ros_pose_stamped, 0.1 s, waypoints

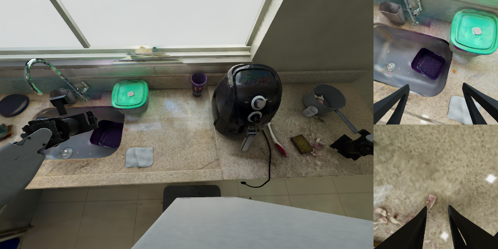R 341 -716 28, 20 -28 -94, -80 -60 1, 37. L 412 466 213, 55 17 -82, 30 -95 0, 89. Base. Head 0 65. Camera 164 61 736, 41 -2 -91, -1 -100 1
right_pose: {position: {x: 0.3406, y: -0.7159, z: 0.0280}, orientation: {x: 0.880, y: -0.442, z: 0.152, w: 0.081}}
right_gripper: {position: 0.0366}
left_pose: {position: {x: 0.4117, y: 0.4663, z: 0.2126}, orientation: {x: -0.943, y: -0.142, z: -0.298, w: 0.047}}
left_gripper: {position: 0.0892}
base: {forward: 0.0000, left: 0.0000, turn_left: 0.000}
head: {pan: 0.000, tilt: 1.138}

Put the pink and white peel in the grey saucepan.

right_pose: {position: {x: 0.3411, y: -0.7184, z: 0.0185}, orientation: {x: 0.882, y: -0.438, z: 0.152, w: 0.082}}
right_gripper: {position: 0.0377}
left_pose: {position: {x: 0.4121, y: 0.4662, z: 0.2129}, orientation: {x: -0.943, y: -0.142, z: -0.298, w: 0.047}}
